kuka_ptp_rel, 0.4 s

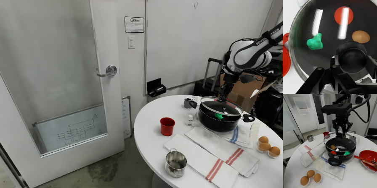R joints -25 47 12 -100 -5 145 -14, 637 -139 194, 0 11 -99, 1 99 11, 45. Camera 329 717 612, 72 -52 -46, -58 -81 1

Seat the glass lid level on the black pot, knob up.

PTP_REL {A1 0.25, A2 2.47, A3 -0.23, A4 1.26, A5 -0.40, A6 1.14, A7 0.14}
GRIP(5.2)
